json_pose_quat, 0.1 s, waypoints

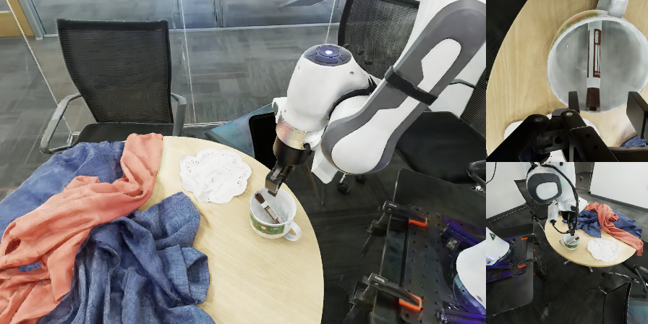R 470 -15 163, 15 -2 -99, 14 99 0, 45. Camera 349 462 723, 29 -65 -71, -91 -42 1
{"arm": {"position": [0.470, -0.015, 0.163], "rotation": [0.076, 0.072, 0.994, -0.004], "gripper": 0.045}}

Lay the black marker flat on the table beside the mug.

{"arm": {"position": [0.471, -0.014, 0.155], "rotation": [0.077, 0.071, 0.995, -0.004]}}
